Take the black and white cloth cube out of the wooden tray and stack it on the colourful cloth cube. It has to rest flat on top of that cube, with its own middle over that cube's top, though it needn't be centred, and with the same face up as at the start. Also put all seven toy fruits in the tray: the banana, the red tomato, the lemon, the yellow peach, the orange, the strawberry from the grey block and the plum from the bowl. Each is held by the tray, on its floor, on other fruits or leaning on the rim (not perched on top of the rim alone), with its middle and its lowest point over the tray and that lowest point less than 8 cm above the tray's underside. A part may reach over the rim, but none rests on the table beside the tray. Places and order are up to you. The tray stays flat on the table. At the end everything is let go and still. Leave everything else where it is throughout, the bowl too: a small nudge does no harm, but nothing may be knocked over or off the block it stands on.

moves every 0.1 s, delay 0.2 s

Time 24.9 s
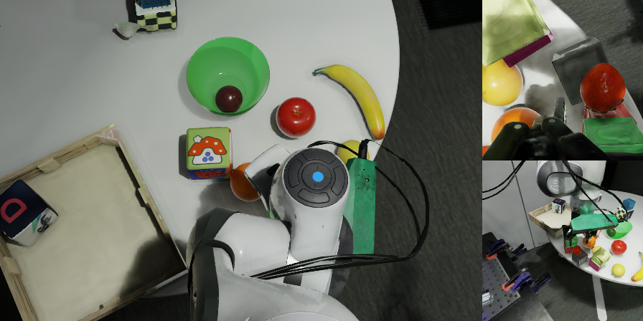C574 R517740293500600500488500401069e510590214

R502525498
R502522499
R501521500
R501518502
R500516503
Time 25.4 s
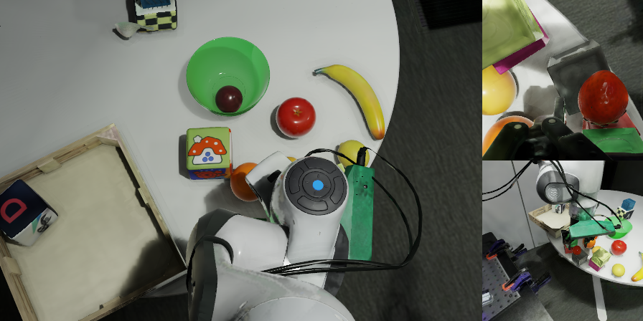C574 R517747292500600500488500401069e508593218

R501514503
R501512503
R500510503
R500508501
R500506500
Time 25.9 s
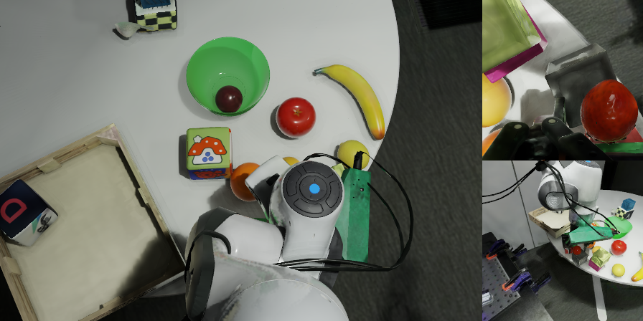C574 R517752292500600499488499401069e507596222

R501502499
R501499498
R501498499500500500460
R500497499500500500460
R500497499500500500460
